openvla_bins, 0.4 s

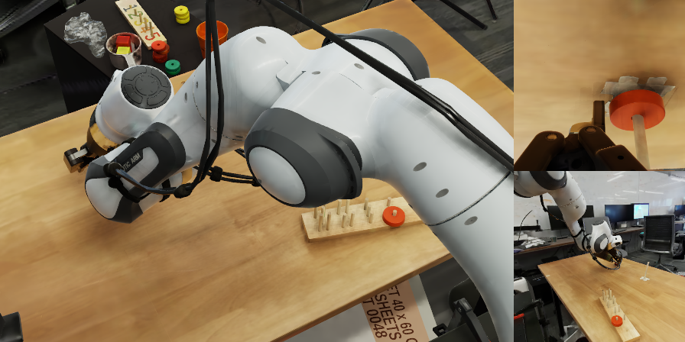R -285 -21 1311, -39 28 88, -78 40 -48, 57. Camera 1003, 0 -65 -76

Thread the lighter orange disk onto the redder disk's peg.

128 127 128 128 128 128 170
